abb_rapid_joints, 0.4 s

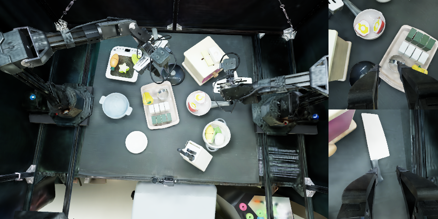R joints -4 1 45 -35 71 100, 129 -280 74, 53 -38 -76, -1 -90 44, 26. L joints 29 5 12 -40 61 87, 101 41 192, -39 -50 -77, -75 66 -5, 25. Camera -202 23 888, 23 1 -97, 4 -100 0
T_ROB_R: MoveAbsJ [-4.3,0.7,45.1,-35.4,71.3,99.8], vmax, fine, tool0;
T_ROB_R: g_MoveTo 26.4;
T_ROB_L: MoveAbsJ [28.7,5.0,12.3,-40.4,61.2,86.7], vmax, fine, tool0;
T_ROB_L: g_MoveTo 25.0;

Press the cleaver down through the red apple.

T_ROB_R: MoveAbsJ [-0.6,-11.7,45.1,-32.0,82.4,95.1], vmax, fine, tool0;
T_ROB_R: g_MoveTo 27.2;
T_ROB_L: g_MoveTo 25.8;
